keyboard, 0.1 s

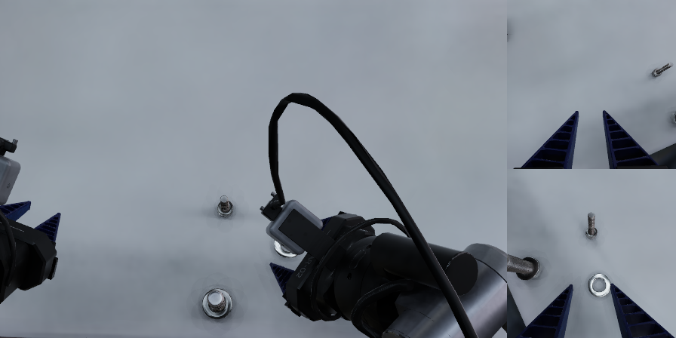R 41 852 153, -52 78 36, 57 0 82, 51. L -230 765 176, 23 77 59, 93 0 -36, 34. Camera 893, 0 96 28, 100 0 0

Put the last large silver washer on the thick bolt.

R> d1 f2 w2
